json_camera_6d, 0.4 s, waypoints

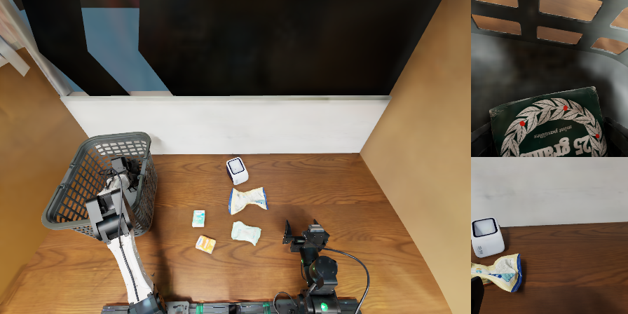R 238 242 698, -1 -70 71, 100 0 2, 98. L -491 118 1000, -7 9 99, 96 -27 9, 67. Camera 871, 1 -67 -74
{"right": {"position": [0.238, 0.242, 0.698], "rotation": [0.014, -0.712, -0.702, 1.000, 0.002, 0.017], "gripper": 0.098}, "left": {"position": [-0.491, 0.118, 1.000], "rotation": [-0.272, -0.960, 0.068, 0.960, -0.265, 0.090], "gripper": 0.067}}

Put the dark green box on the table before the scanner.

{"right": {"position": [0.238, 0.242, 0.697], "rotation": [0.015, -0.711, -0.703, 1.000, 0.003, 0.018], "gripper": 0.098}, "left": {"position": [-0.491, 0.111, 0.993], "rotation": [-0.276, -0.958, 0.074, 0.958, -0.268, 0.097], "gripper": 0.061}}
